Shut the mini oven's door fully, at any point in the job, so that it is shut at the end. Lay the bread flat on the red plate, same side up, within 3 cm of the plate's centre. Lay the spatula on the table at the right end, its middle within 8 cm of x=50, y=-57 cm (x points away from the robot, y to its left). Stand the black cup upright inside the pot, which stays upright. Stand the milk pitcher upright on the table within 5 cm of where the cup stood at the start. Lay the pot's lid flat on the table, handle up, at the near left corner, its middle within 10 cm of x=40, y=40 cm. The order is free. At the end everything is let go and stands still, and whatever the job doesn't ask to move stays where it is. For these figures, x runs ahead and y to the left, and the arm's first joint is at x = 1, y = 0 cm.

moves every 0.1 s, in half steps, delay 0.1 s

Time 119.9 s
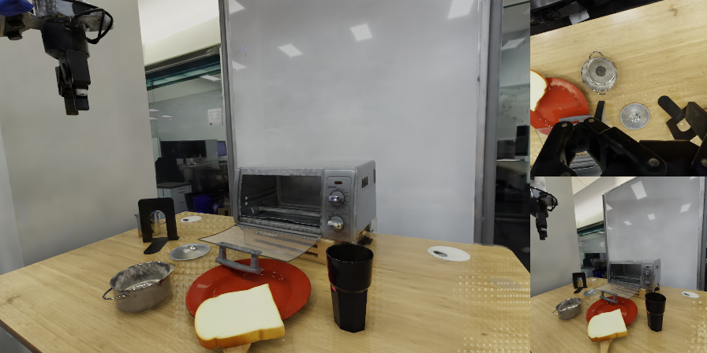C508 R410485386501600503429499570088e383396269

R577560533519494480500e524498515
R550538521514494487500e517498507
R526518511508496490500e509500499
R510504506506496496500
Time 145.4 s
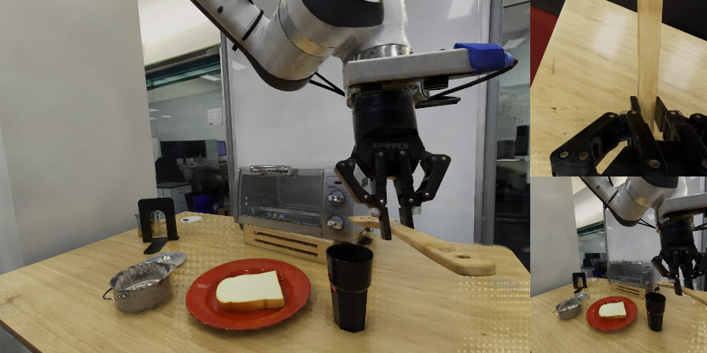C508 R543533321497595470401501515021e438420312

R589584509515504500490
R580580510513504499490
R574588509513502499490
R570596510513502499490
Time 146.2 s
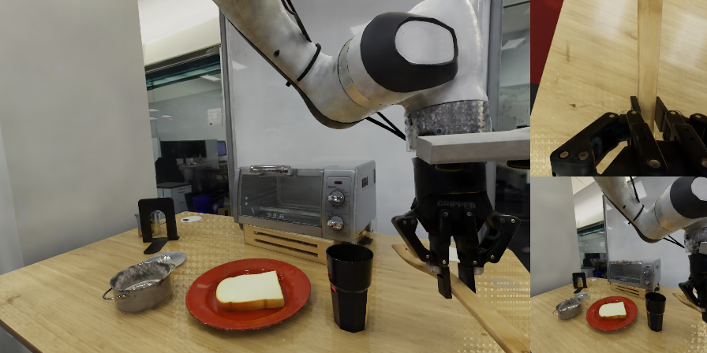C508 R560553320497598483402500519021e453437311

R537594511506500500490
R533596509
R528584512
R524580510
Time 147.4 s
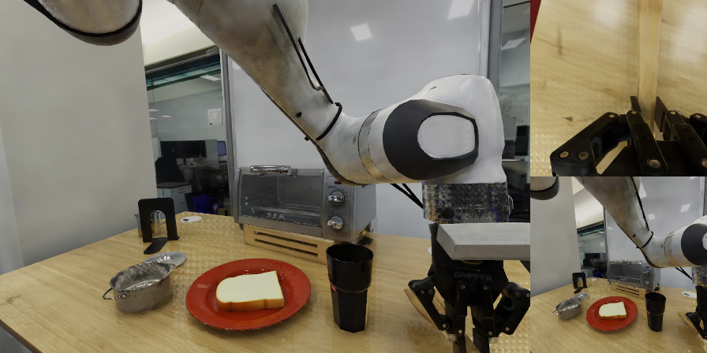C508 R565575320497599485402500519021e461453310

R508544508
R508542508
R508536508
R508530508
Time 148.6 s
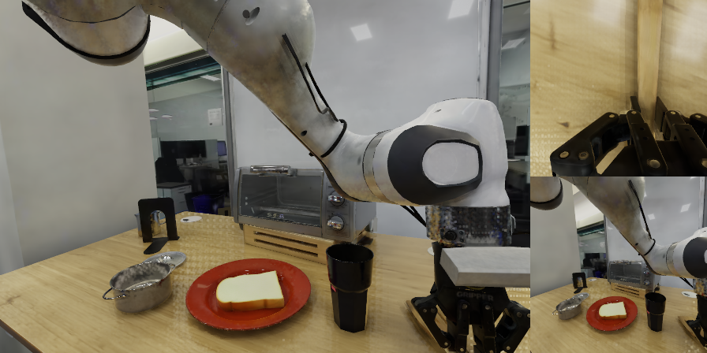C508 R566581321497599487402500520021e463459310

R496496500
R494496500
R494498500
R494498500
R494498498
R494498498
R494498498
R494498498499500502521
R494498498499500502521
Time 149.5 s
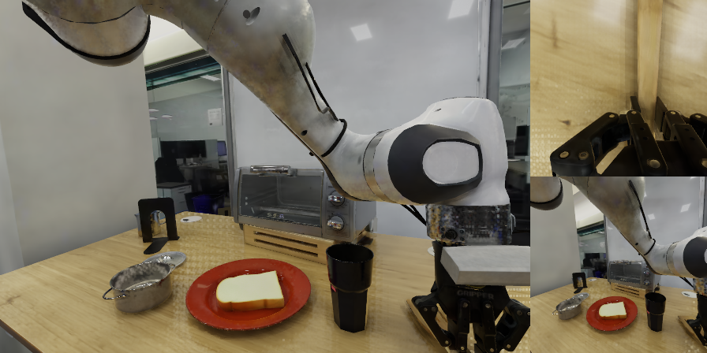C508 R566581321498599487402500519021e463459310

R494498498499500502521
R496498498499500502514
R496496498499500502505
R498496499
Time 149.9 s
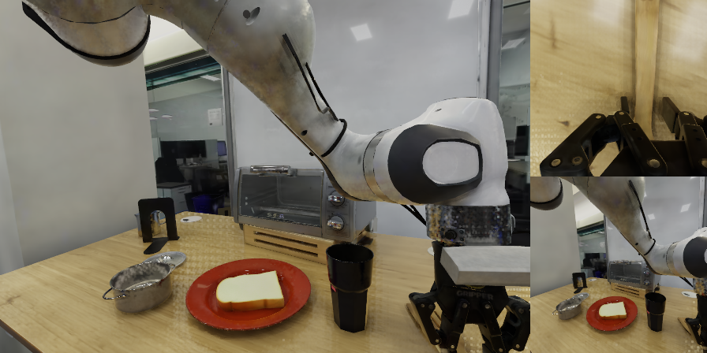C508 R566581321497599487402500519042e463459310

R498496499
hold
hold
hold
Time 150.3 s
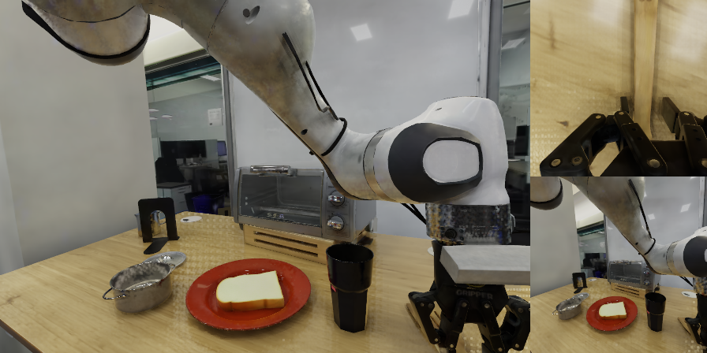C508 R566581321497599487402499519042e463459310

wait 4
R499452502
R498404504
R490362513502500501500
R477338523504500502500
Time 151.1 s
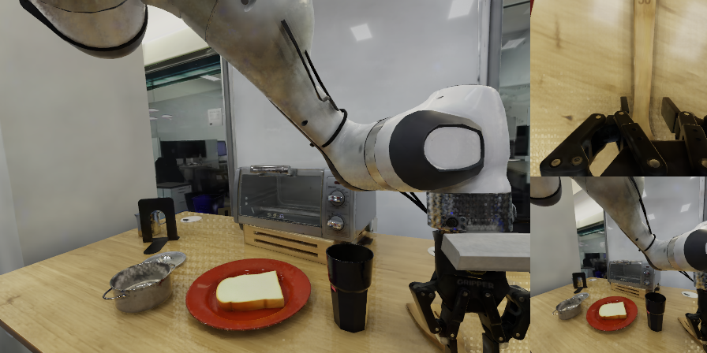C508 R566572322497599488402499520042e461453310

R456344542506500502500
R438360561507500503500
R427402571508500506500
R425436575510502506500
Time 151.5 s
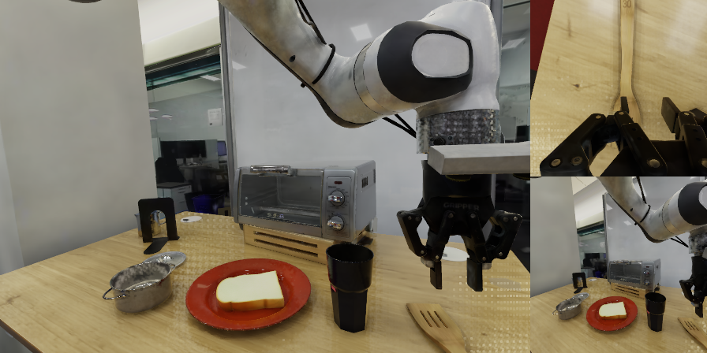C508 R563551329496600491402497519042e456440309

R431462571511504505500
R448480552507508503500
R457490545506508502500
R466494540506508500500
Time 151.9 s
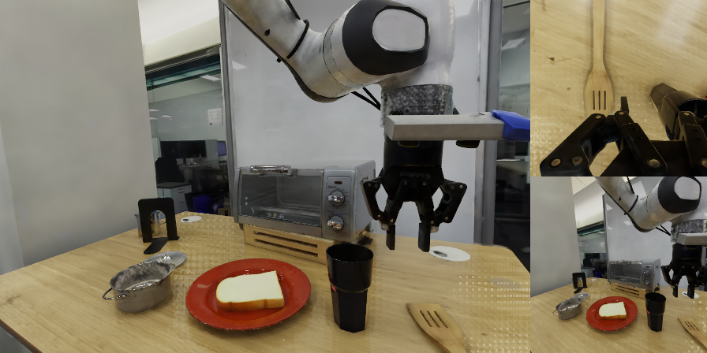C508 R553544339492600496402493516042e450432310

R472496540506508500500
R478496536507510499500
R485496531505510498500
R491498527505510498500
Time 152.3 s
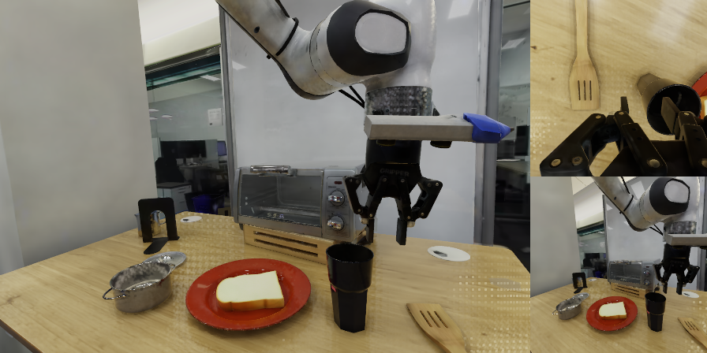C508 R547543344490599499402490516042e448429311

R494498524503510497500
R497498523503510497500
R497498523503508497500
R497498523504508495500
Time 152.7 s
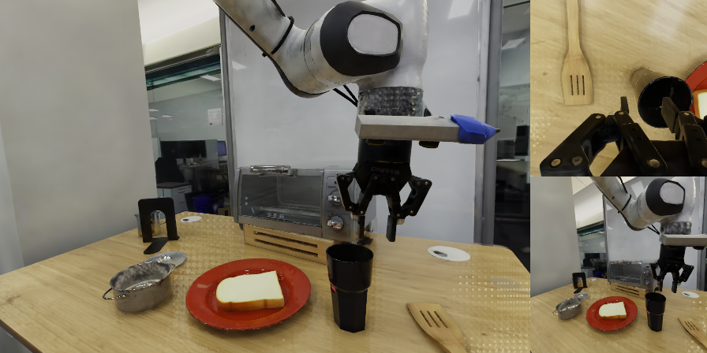C508 R545543347489599500402489516042e447428311

R499500519504508495500
R503500514502510494500
R507500509502510494500
R510500508500510496500
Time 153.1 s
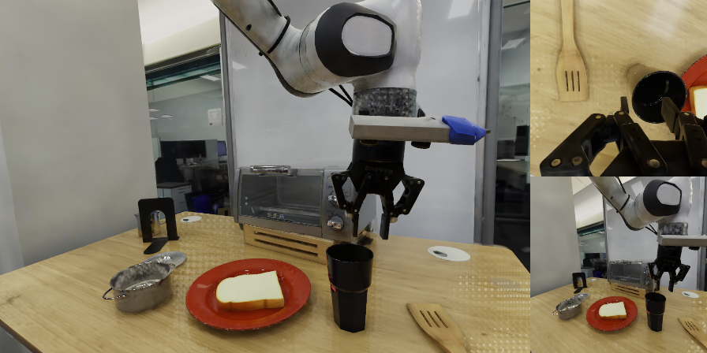C508 R543542349488599501402488516042e446428311

R512500507500508496500
R512502507500508496500
R512502507500506496500
R509502504
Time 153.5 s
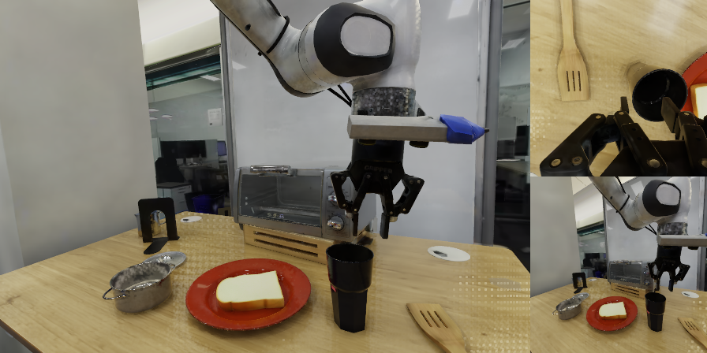C508 R544542349489599502402489518042e446427311

R506502502
R504504500
R503504499
R503504499
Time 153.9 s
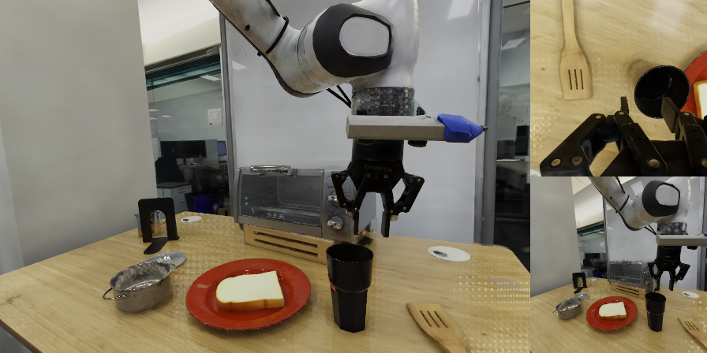C508 R544542350490600502402490520042e446427311

R503504499
R503504499
R503504499
R503504499
R503504499
R503502499
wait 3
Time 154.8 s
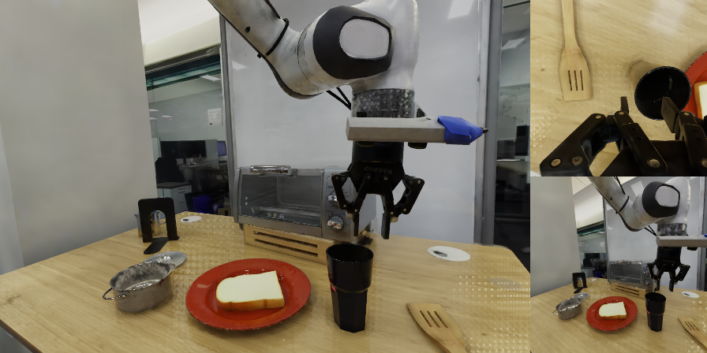C508 R544543350491600501402490520042e446428312

R503516499
R503532497
R503544497
R501550498
R500538500
R499530502
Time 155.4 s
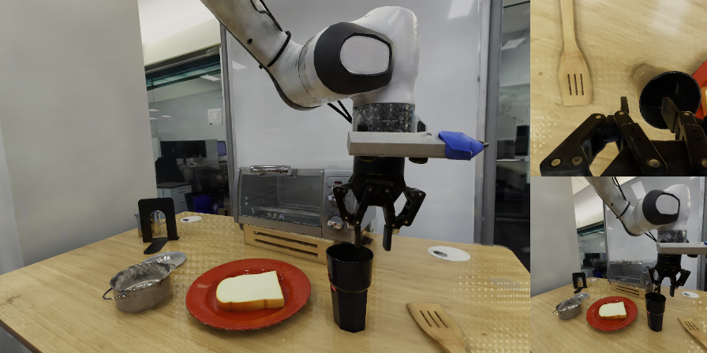C508 R545548349491600501402491520042e448430312

R500524504
R500520504
R500514506
R500514506
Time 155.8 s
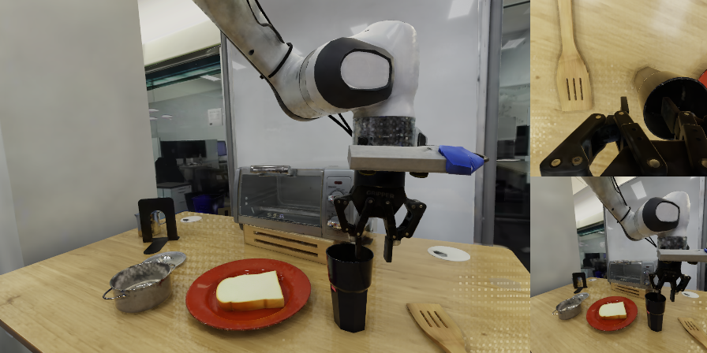C508 R545552348491600500402491520042e449432313

R499516508
R499518508
R499520508
R499516508
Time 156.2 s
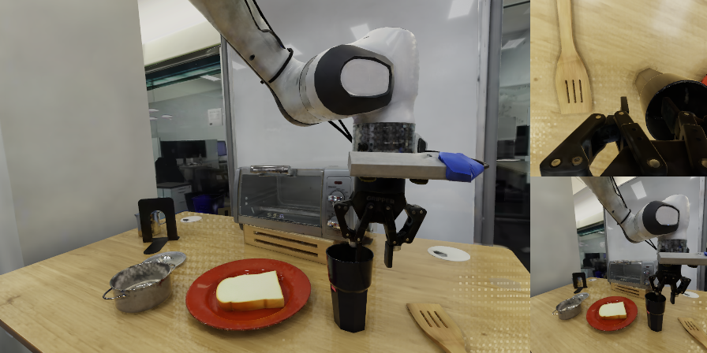C508 R545555348491600500402491520042e449433313

R499510508
R500504511
R500500511
R501498509
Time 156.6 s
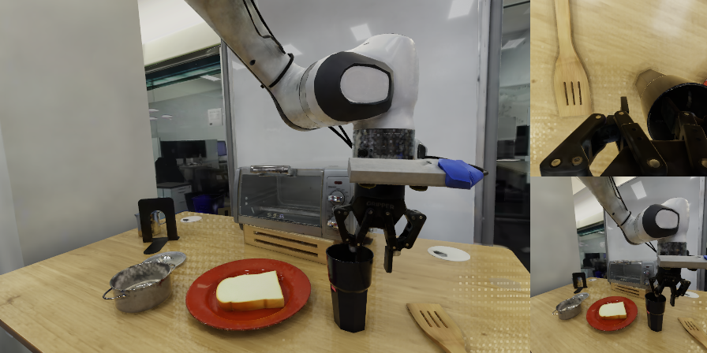C508 R545556348491600500402491520042e450434314

R500500506
hold
hold
hold
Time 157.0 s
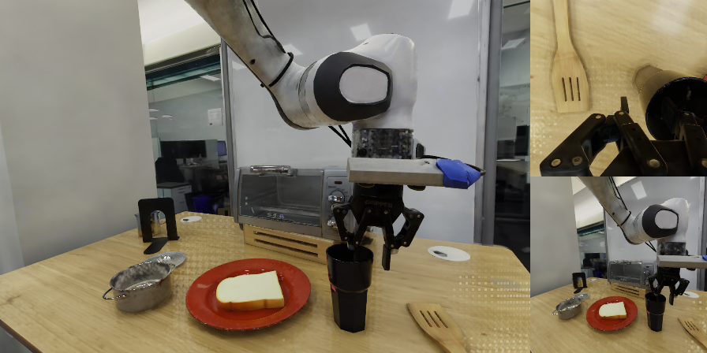C508 R545556350491600501402491520042e450434313

hold
hold
hold
hold
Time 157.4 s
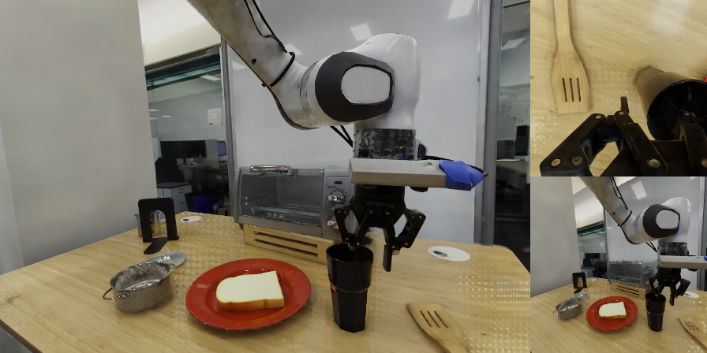C508 R545556349491600502402491519042e450434313

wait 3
R500500500500500500460
R500500500500500500460
R500500500500500500461
R500500500500500500470
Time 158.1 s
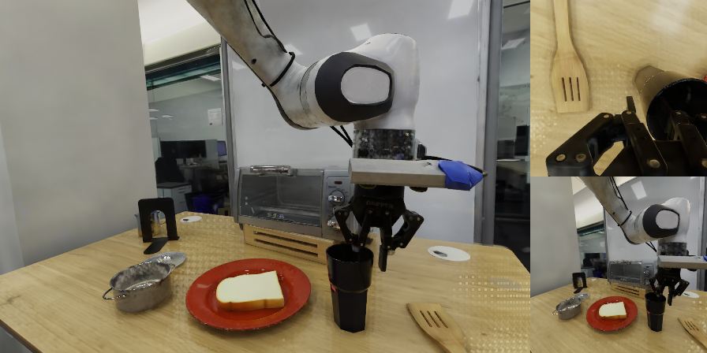C508 R545556349491600502402491519025e450434313

R500500500500500500480
R500500500500500500489
R501500498500500500495
R499500497500500500495
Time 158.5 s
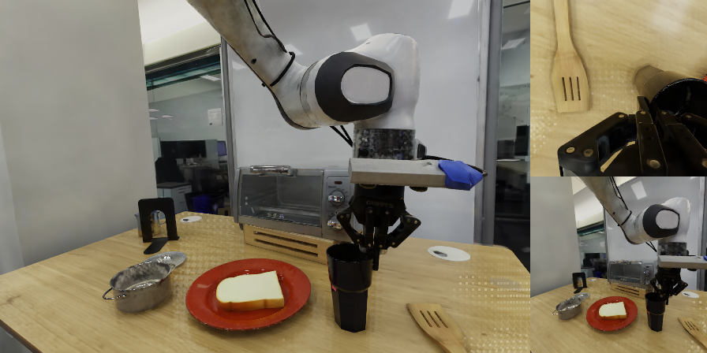C508 R545556349491600502402491519005e450433313

R499500497500500500495
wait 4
R487456501500504500495
R472412504500506500495
R443408511500512500495
R412414513499520502495
R383436514497524501495
R392458509497522503495
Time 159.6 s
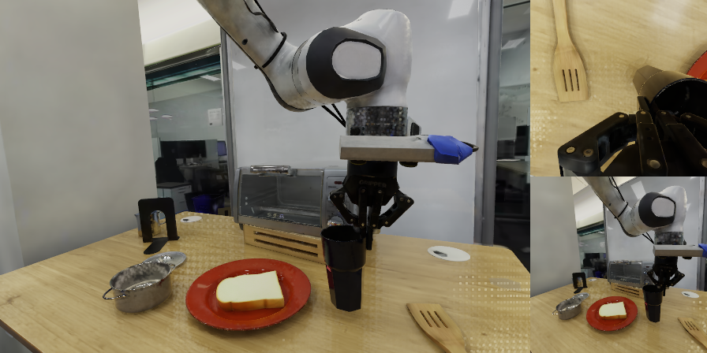C508 R540546352491600504403490524005e445427312

R392470504497522501495
R394474503498524499495
R390474504499526497495
R406474502499522497495
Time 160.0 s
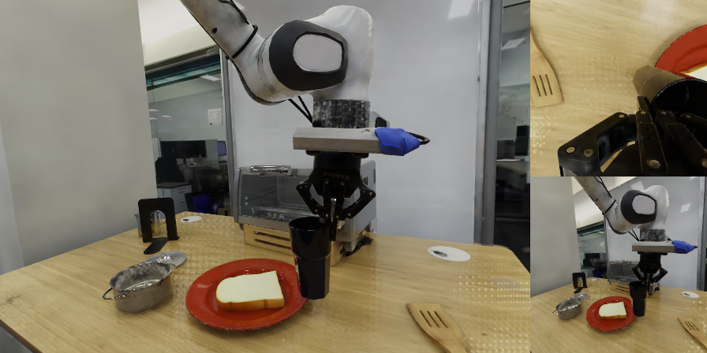C508 R528544355490599504405489531005e438420311

R402470502499524497495
R399468503499524497495
R392468504499526497495
R408470502499522497495
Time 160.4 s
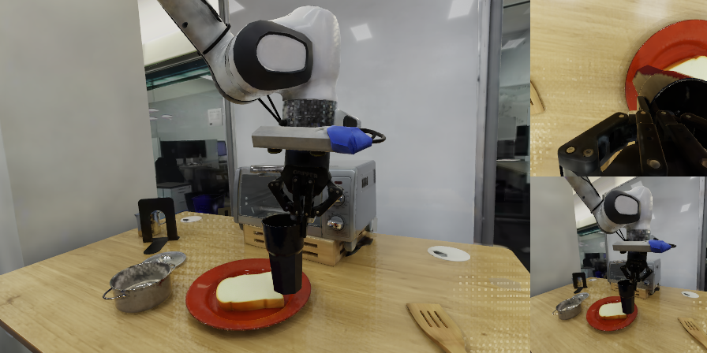C508 R516543357490599504409489539005e431414310

R405470504499524497495
R403470505499524497495
R394470505499526497495
R410472503500522496495
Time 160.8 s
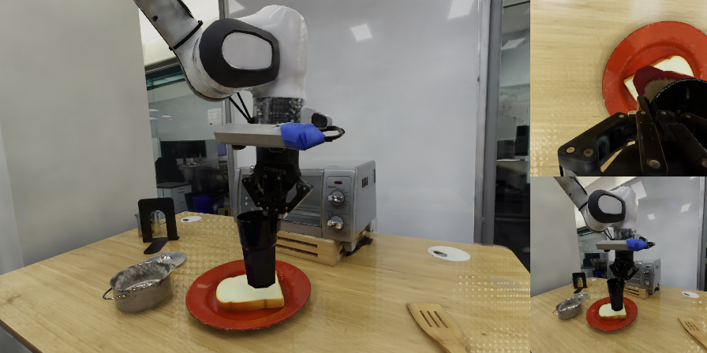C508 R504541359490599505413489547005e424409308

R406472506500522496495
R403472505500524496495
R395472508499526497495
R409474505499522497495
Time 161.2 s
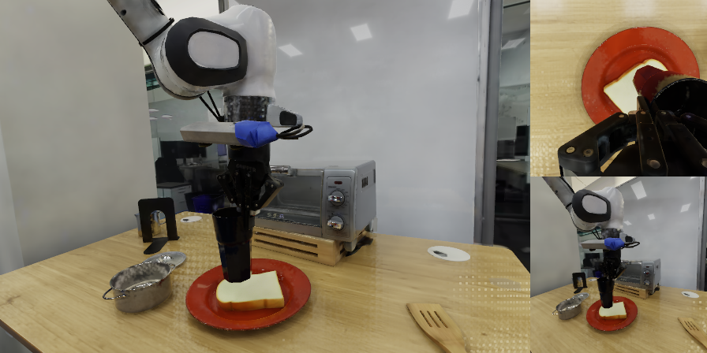C508 R490539362491599506418489556005e416404305

R407472504500520496495
R404472505498522495495
R397472507498524495495
R412474502498520495495
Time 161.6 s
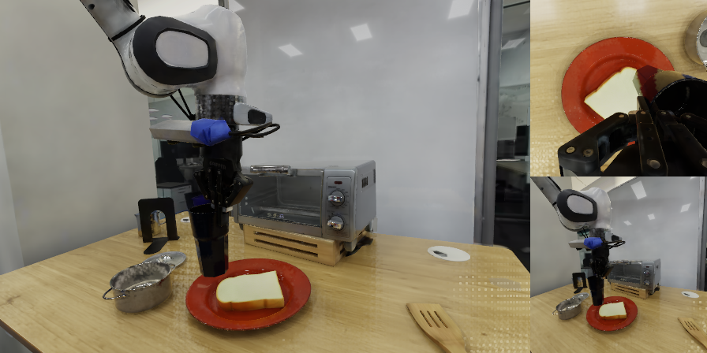C508 R480538364491599507423488563005e411401302

R410472501498520495495
R409472501498522495495
R401472504498524495495
R417476502499520493495
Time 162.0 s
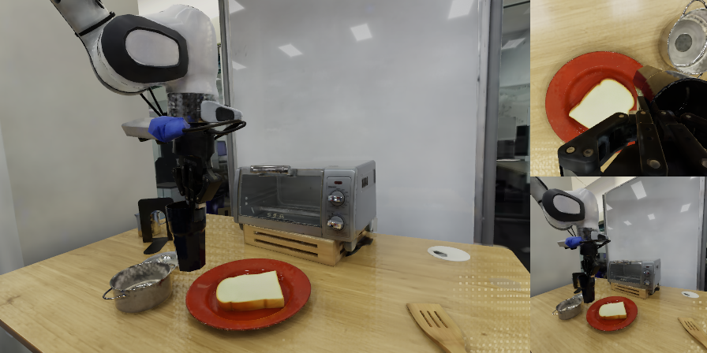C508 R467536367491599507429489570005e405399298

R415476501499520493495
R413476500499520493495
R410476501498522495495
R419476501498518495495
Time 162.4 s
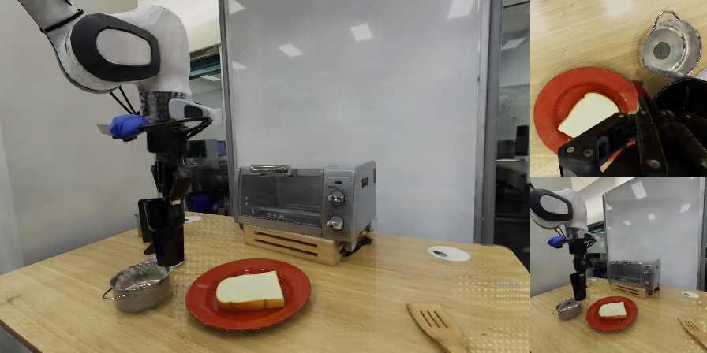C508 R455534369491599507436489576005e399397294

R431488499500516494495
R445498496500514494495
R455506494500514496495
R459508494500512496495
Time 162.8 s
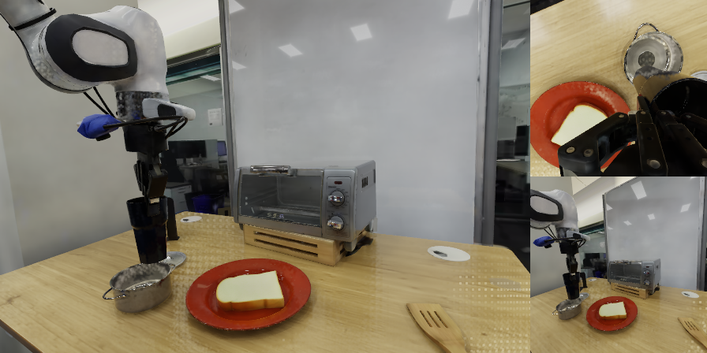C508 R446534371493599507440490579005e395396292

R466506494500512496495
R468504498502510496495
R473504497502510496495
R472502499502510496495
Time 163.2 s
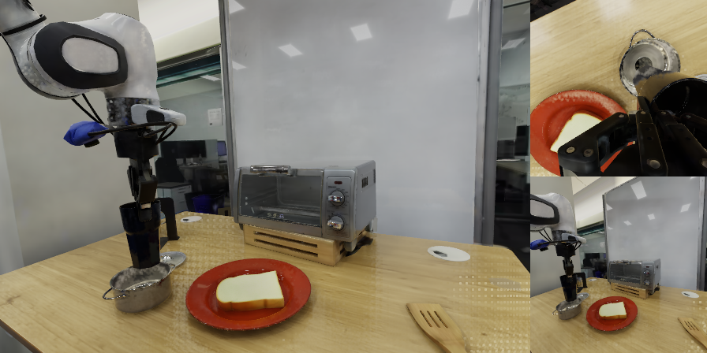C508 R442536371494600507443490581005e394396292

R472502499501510498495
R474502500501508498495
R478500500501506498495
R484498497501506498495
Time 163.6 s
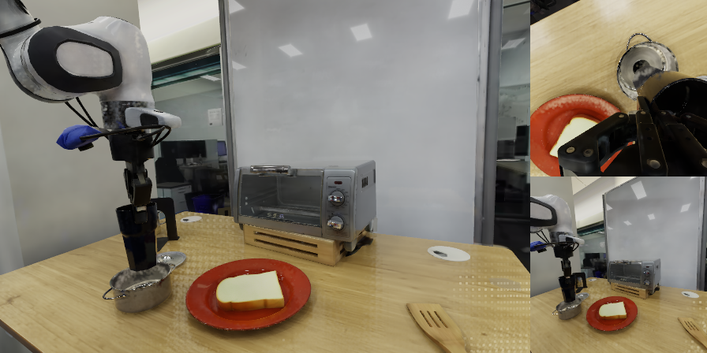C508 R440537371494600507444491582005e394396292

R486496498501506498495
R487496499501506498495
R487496499501506498495
R487496499501506498495
R490496498
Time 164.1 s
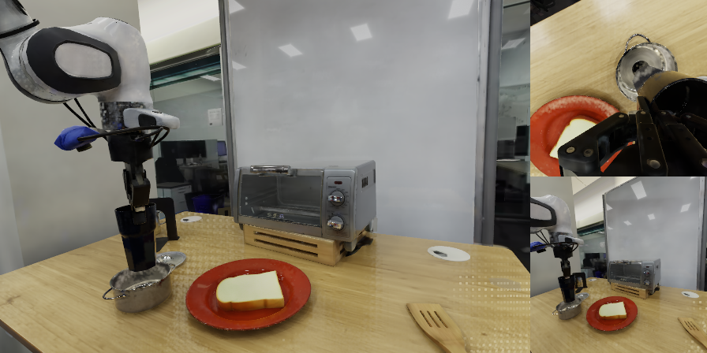C508 R439537371494600507445491583005e394396292

R493494497
R497494497
R500494496
R502496496
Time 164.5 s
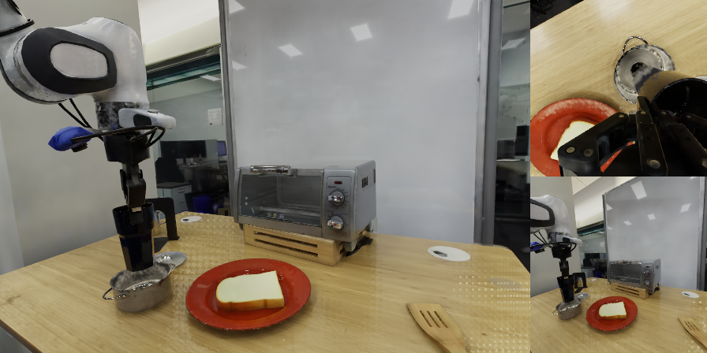C508 R438537371495600508446491584005e393396291

hold
hold
hold
hold
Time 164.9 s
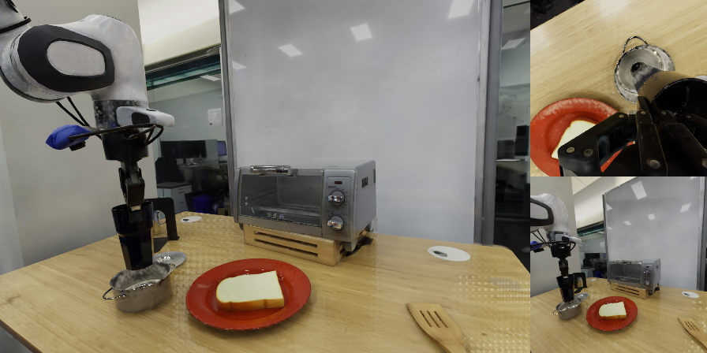C508 R438536371495600508446490584005e393396291

R503532499
R503554499
R502564501
R501572503
R500568506
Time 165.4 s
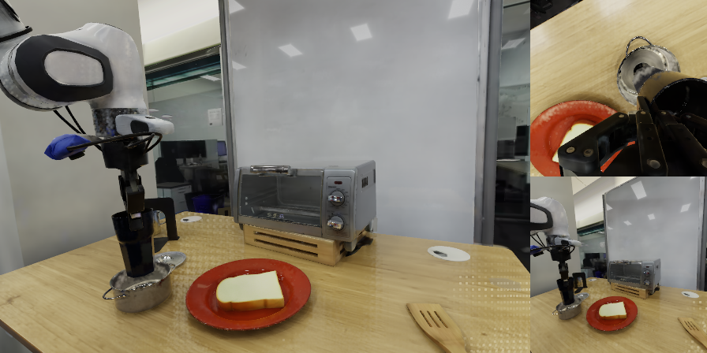C508 R438541370496600508447491584005e395397293

R499562508
R499554508
R501546509
R501536509
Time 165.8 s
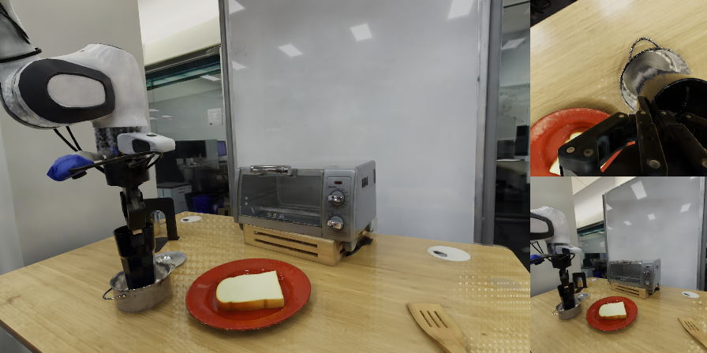C508 R438548369496600508447492584005e399398299

R500532511
R502530512
R502532512
R502532512
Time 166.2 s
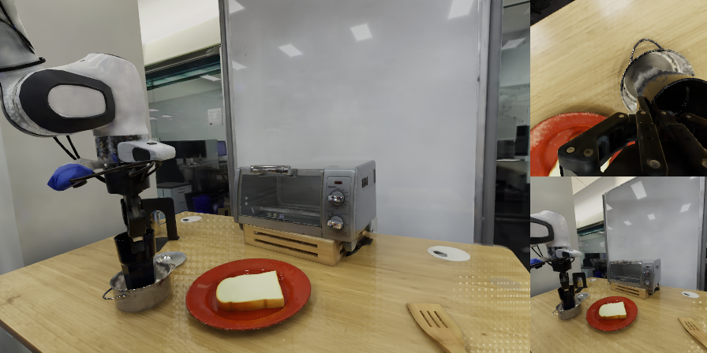C508 R438551369496600507448492585005e400399302

R502526512
R502520512
R503516512
R503512512
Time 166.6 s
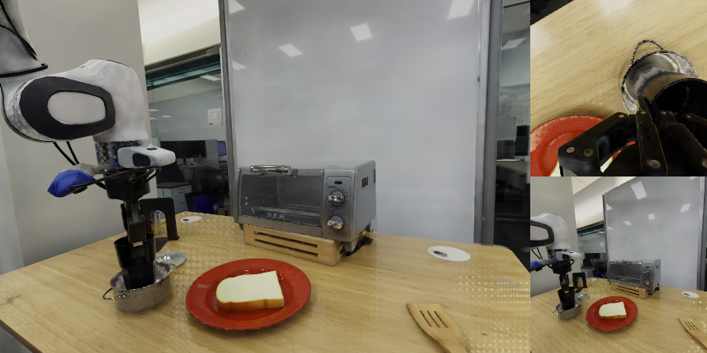C508 R438553369496600507448492585005e402400304

R503512512
R503512512
R503510508
R500506504
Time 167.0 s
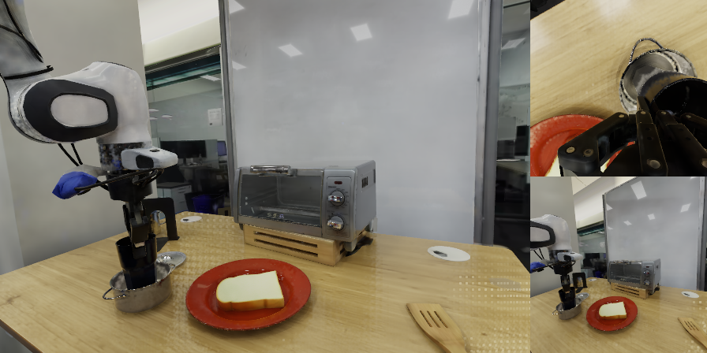C508 R438554370495600508446491584005e402400305

hold
hold
hold
hold
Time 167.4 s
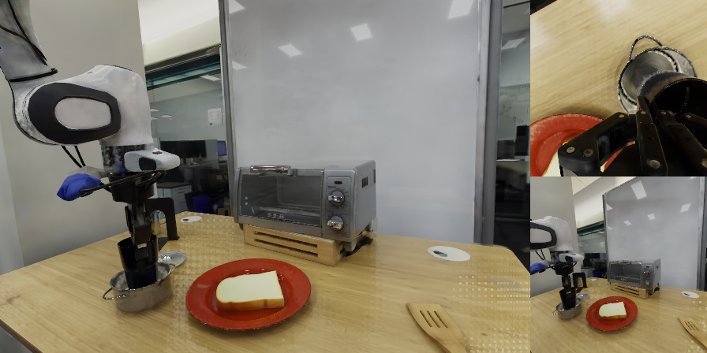C508 R438555371495600508446491584005e403401307

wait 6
R499500497500500500521
R499500497500500500521
R499500497500500500519
R501498498500500500510
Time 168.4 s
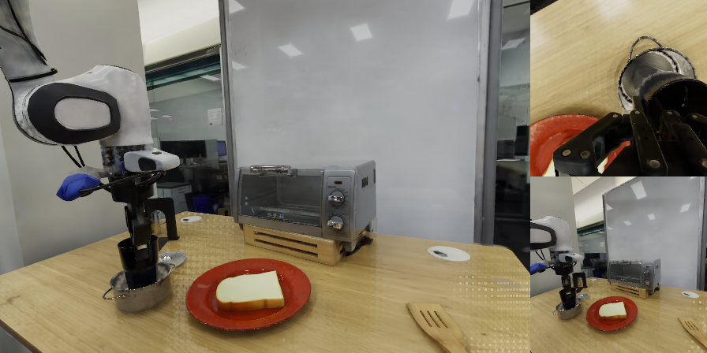C508 R438555371495600508446491584019e403401307

hold
hold
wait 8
R498458506500502500500
R497416512498504499500
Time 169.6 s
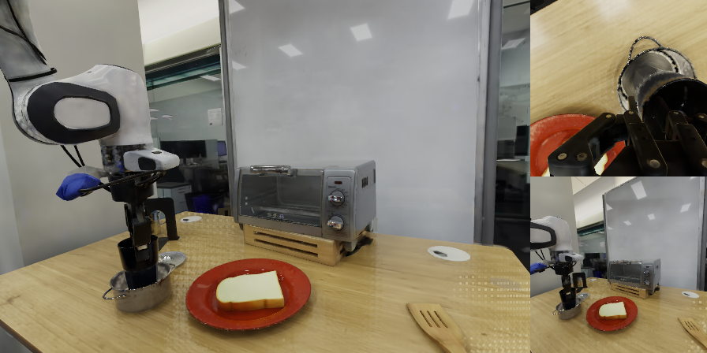C508 R438555371495600508446491584026e403401306

R490414539498510499500
R486422564496518498500
R481448577494520498500
R477476586492524499500
